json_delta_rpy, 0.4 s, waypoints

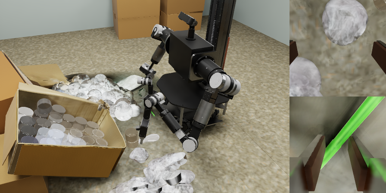R 211 -187 26, -2 -1 -100, 81 58 -2, 22. L 471 320 229, 12 -7 -99, -51 -86 0, 74. Camera 881 1466 1391, -29 -77 -56, -94 35 0

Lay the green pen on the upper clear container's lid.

{"right": {"position": {"x": 4.5, "y": 3.8, "z": 2.2}, "rotation": {"roll": 0.1, "pitch": 0.3, "yaw": -0.3}, "grip": 0.28}, "left": {"position": {"x": 0.1, "y": -0.2, "z": 0.2}, "rotation": {"roll": 0.0, "pitch": -0.1, "yaw": -0.1}}}
